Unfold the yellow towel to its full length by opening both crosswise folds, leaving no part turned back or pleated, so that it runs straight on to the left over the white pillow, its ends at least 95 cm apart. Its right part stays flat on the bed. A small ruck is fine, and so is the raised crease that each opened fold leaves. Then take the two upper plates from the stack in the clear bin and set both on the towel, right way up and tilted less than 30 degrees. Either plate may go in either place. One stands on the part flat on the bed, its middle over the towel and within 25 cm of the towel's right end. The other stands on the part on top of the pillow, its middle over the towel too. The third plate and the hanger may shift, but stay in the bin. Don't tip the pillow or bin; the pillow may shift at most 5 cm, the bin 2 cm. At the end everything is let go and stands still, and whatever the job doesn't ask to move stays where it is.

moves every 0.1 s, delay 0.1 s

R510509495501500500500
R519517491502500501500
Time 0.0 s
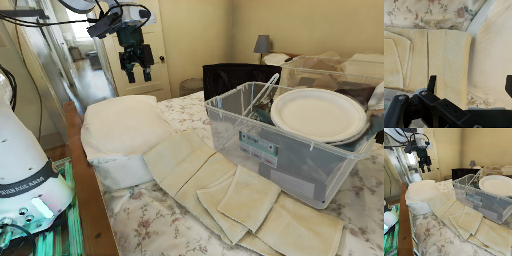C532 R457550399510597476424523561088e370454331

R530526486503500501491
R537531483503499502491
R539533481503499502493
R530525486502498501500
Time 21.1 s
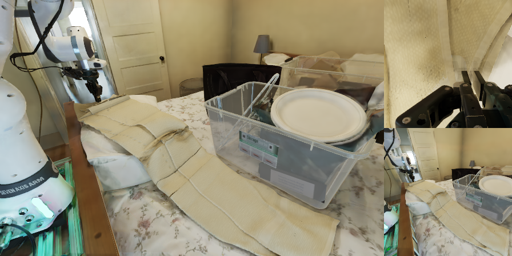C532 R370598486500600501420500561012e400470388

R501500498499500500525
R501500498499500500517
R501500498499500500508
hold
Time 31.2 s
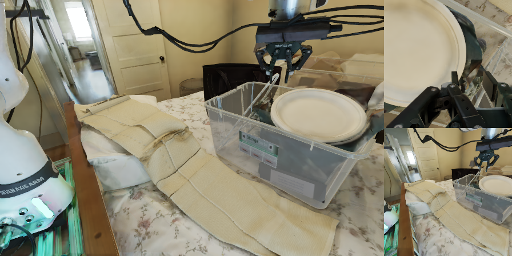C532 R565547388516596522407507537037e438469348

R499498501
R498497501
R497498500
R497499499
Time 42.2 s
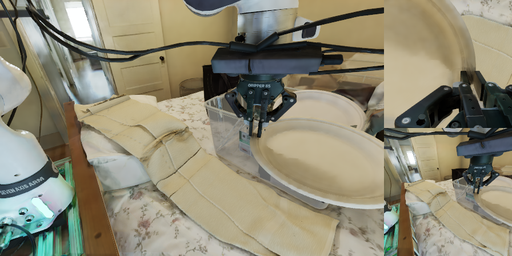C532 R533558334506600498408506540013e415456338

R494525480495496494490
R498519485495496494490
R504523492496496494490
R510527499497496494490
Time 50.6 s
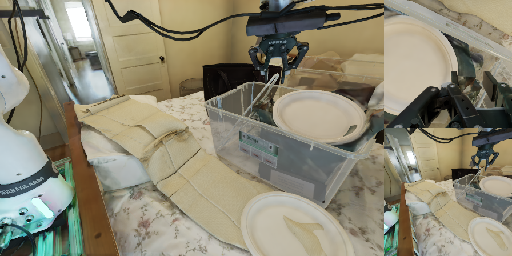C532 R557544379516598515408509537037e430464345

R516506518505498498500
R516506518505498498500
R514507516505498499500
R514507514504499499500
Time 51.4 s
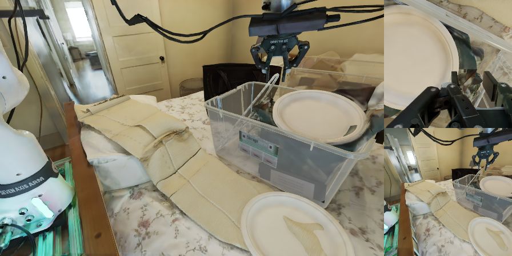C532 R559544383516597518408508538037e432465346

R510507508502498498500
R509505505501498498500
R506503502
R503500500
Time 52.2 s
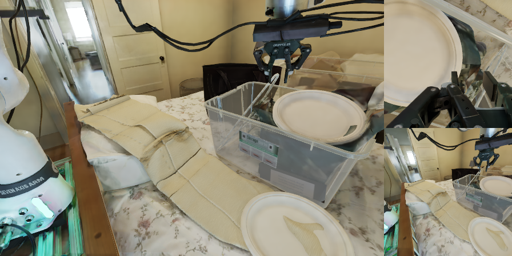C532 R562545385517596521407509536037e435467347

R498500499
R497500500
R497500500
R497500500
R498500499
R498500499
R498500499
R498500499
R497500499
R497500499
R498500500
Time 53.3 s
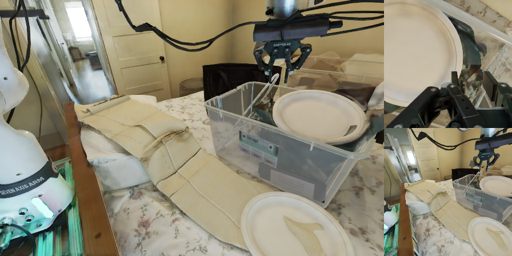C532 R562545385517596521407509536037e434467347

hold
hold
hold
hold
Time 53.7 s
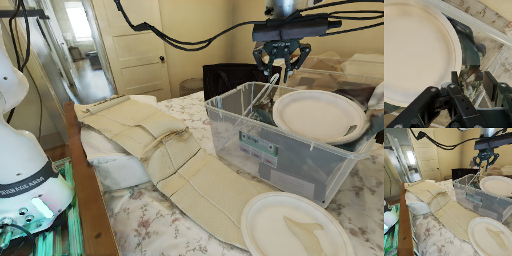C532 R562545385517596520407509536037e434466347

R504510503502499503500
R509520505504499506500
R515532508505497509500
R521542509506496512500
R523539509506496512500
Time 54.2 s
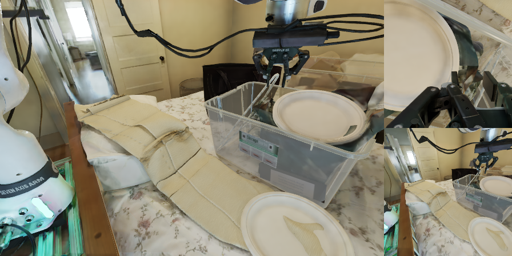C532 R562550386513596524407504536037e437469347

R523538511505496510500
R521534512505497508500
R517529512504497507500
R514524511504497506500
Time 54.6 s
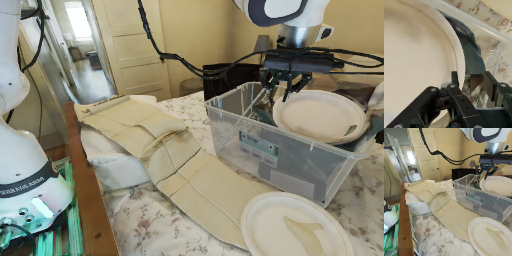C532 R566562388505596527406495534037e446477348

R511516508503498505500
R509513506502498504500
R506511505502498503500
R505510505502498503500
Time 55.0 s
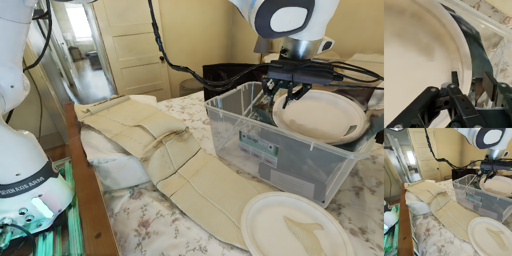C532 R568567390502596529406492534037e451482349

R504510505502498503500
R505510505502499502500
R505511505
R505511504
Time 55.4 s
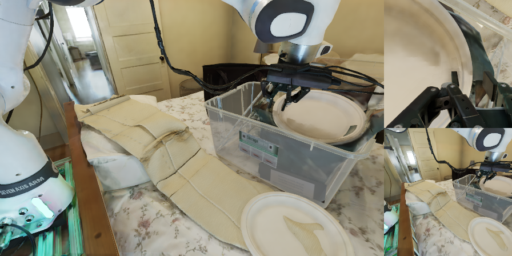C532 R568570391501596529406491533037e452483349

R506509504
R507507503
R507505503
R507503503
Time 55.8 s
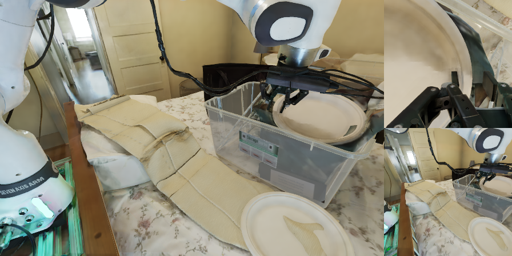C532 R567572392500596529406490533037e452484349

R507503503
R507503503
R507503502
R506503500
R504502500
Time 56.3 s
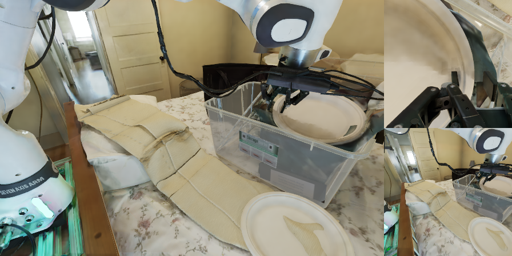C532 R569572392500595530406490533037e453485349

hold
hold
R498498500
R497498500
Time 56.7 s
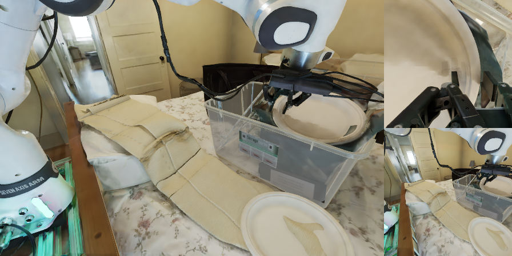C532 R570573393501595531406490533037e454486348

R496499499
R496499499
R496500499
R497499499
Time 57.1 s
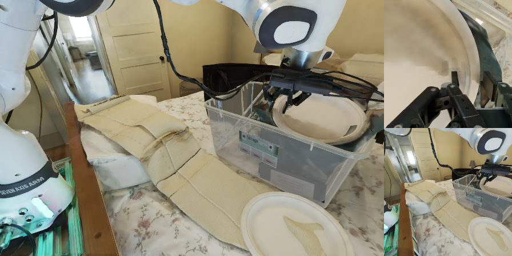C532 R570573393500595531406490532037e454486348

R498499499
R498499498
R499499498
R499499498
R499499498
R499499498
R499499498
R499499498
hold
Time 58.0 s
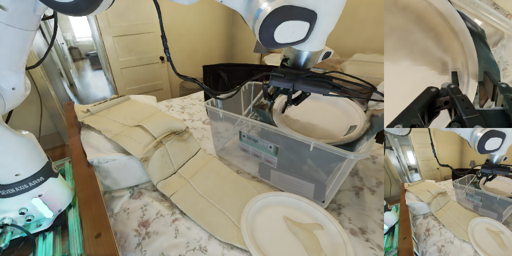C532 R570573393500595531406489532037e454486348

hold
hold
hold
R499501500499500501463
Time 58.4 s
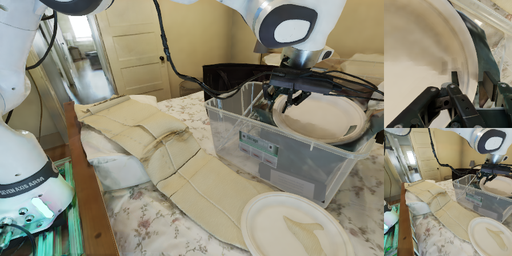C532 R570572392500595531406489532037e454486348

R499501500499500501463
R500501501500500500466
R501500501500500500475
R501500501500500500480
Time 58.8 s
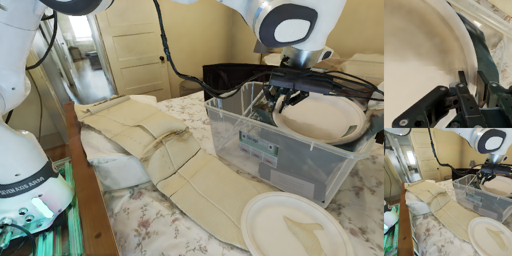C532 R569572392499595530406489532019e454486348

R500502501500500500481
R500503501500500500481
R500503501
R500503501
R500503501
R500503501
R500503501
R500503500
R500502500
R500502500
R500502500
R500502500
R501502500
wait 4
R501493500498502496490
R502486500496503491490
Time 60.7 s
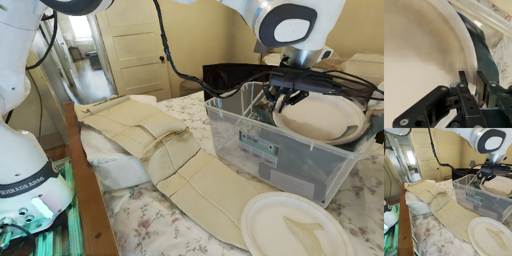C532 R569572393499595530406489532018e454486349

R502469500495505487490
R502452500493506485490
R484442504494504489490
R467437509495503493483
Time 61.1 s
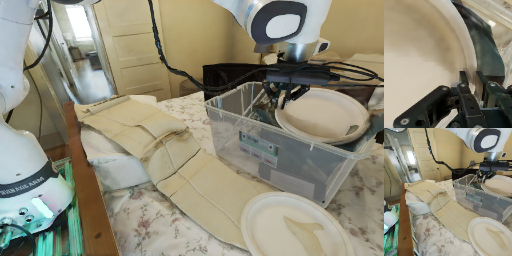C532 R571568393510596526406500535016e450481350

R454451512497502497485
R448467512497502498486
R446481511497502500486
R458489506497502499490
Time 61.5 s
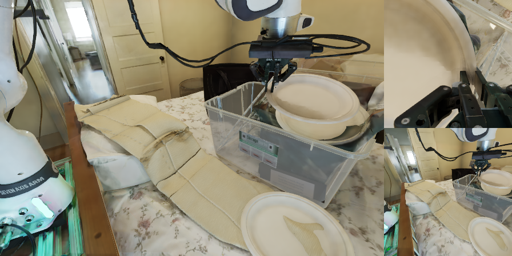C532 R560557398512597523407503536015e440471351

R459490507497501499490
R458489508498501498490
R454488511498501499490
R463486509
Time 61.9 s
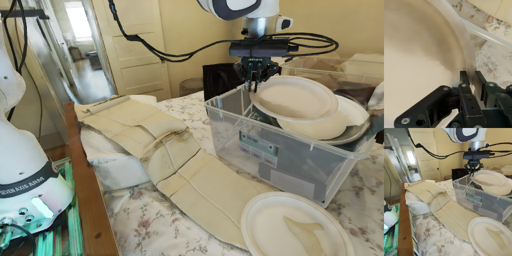C532 R549558401509598520407502536015e432466351

R461485510498501498490
R460486511498501498490
R455487514498501498490
R464486512498501497490
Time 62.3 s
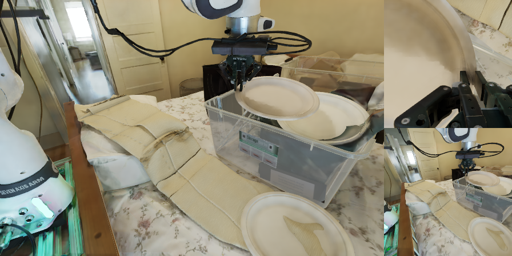C532 R537558405507598518407501536015e425461351

R462486512498501497490
R460486512498501498490
R456487513
R465486511499501498490
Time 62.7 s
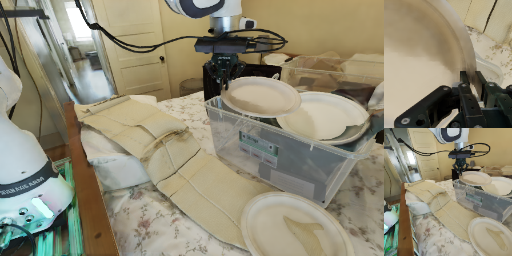C532 R526558409506599515407500536015e418458351

R464486511498501497490
R462486512498501497490
R457487514498501498490
R465487511499501498490
